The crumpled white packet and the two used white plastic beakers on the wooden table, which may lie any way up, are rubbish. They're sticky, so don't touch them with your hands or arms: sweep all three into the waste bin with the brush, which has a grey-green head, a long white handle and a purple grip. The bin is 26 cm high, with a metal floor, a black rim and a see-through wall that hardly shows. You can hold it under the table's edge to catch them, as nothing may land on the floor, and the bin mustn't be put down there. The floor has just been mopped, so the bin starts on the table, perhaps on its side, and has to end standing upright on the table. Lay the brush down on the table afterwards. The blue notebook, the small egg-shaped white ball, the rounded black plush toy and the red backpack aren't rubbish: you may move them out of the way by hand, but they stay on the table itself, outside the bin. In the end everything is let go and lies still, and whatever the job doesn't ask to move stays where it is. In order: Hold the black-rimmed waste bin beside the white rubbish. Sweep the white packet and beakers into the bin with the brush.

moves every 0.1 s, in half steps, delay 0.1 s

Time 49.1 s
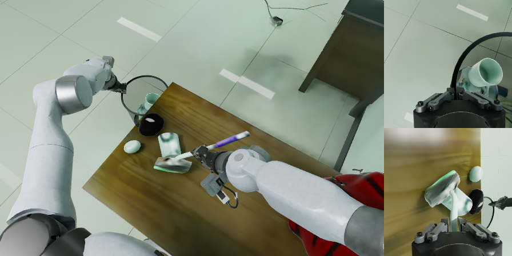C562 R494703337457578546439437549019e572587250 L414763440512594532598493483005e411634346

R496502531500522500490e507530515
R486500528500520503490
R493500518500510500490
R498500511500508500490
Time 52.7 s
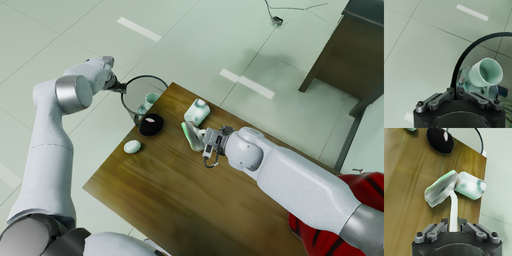C562 R519706351487584552535455582019e583609249 L414763440512594532598493483005e411634346

R525510471493530520490e520502470
R518508474495526519490e512486476
R521506479495522514490
R517504482496518511490
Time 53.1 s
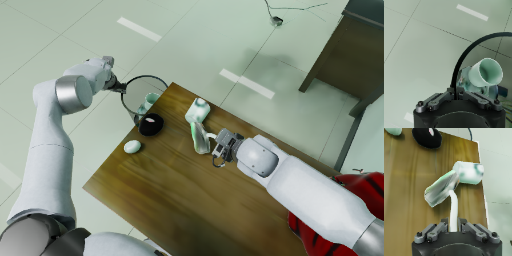C562 R524708346486585551557465574019e586609243 L414763440512594532598493483005e411634346

R506502488498510507490e496476495
R503502490499506506490e490462500
R508502491498508504490
R509504488496510505490
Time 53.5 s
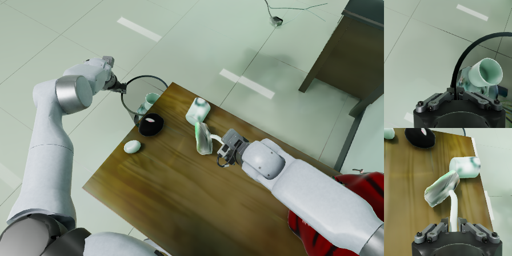C562 R526708344486585550564469570019e586606241 L414763440512594532598493483005e411634346

R509502488498510507490e495474494
R506502488497510510490e490464497
R508502491498508504490
R502502496
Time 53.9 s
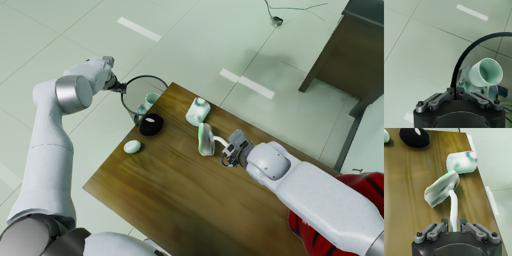C562 R528709342486585550571473565019e586603240 L414763440512594532598493483005e411634346

R495500496e494488505
R498500497e494488505
hold
hold
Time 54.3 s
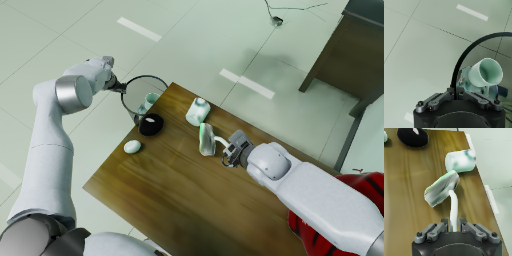C562 R528709342486585550571473565019e585601240 L414763440512594532598493483005e411634346

R496502498
hold
hold
hold
hold
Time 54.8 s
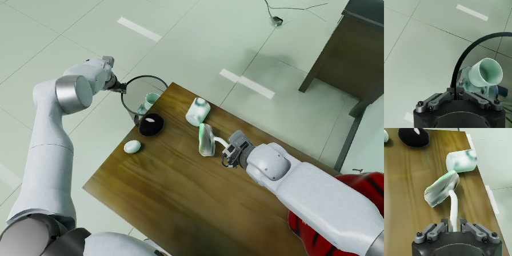C562 R528709342486585550571474565019e586602240 L414763440512594532598493483005e411634346

hold
R507508502503514508490
R512518506505528516490
R515526503506532521490e508516491
R514526505506532521490e505508496
R520526503505532516490
